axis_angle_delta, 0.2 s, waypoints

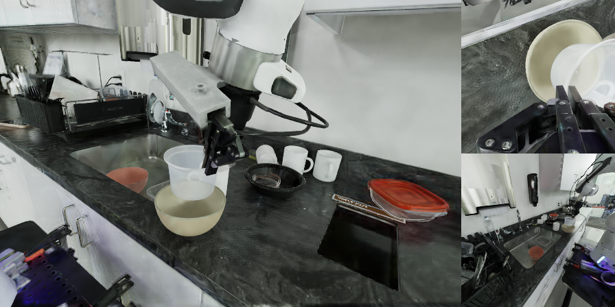R 316 -238 317, 11 32 -94, 33 88 34, 6. Camera 16 -461 490, 80 48 -36, 54 -84 8

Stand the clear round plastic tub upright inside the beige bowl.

position: -0.2 0.7 -3.4; rotation: -0.87 0.35 -0.34 2.6; gripper: 0.0
